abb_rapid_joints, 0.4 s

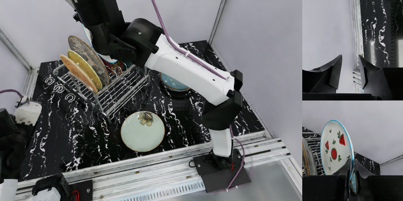R joints 59 113 136 -31 52 -23, 367 38 457, 99 12 -10, 15 -85 50, 5. L joints 7 31 40 -43 -20 40, 186 412 200, 72 43 -54, -7 -74 -67, 36. Camera -120 2 716, 56 -11 -82, -20 -98 0
T_ROB_R: MoveAbsJ [59.2,112.8,135.5,-31.3,51.5,-23.4], vmax, fine, tool0;
T_ROB_R: g_MoveTo 4.6;
T_ROB_L: MoveAbsJ [7.3,31.1,39.5,-43.2,-19.6,40.3], vmax, fine, tool0;
T_ROB_L: g_MoveTo 35.6;

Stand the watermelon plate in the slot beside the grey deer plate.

T_ROB_R: MoveAbsJ [59.1,114.7,134.0,-27.3,48.9,-23.7], vmax, fine, tool0;
T_ROB_R: g_MoveTo 0.0;
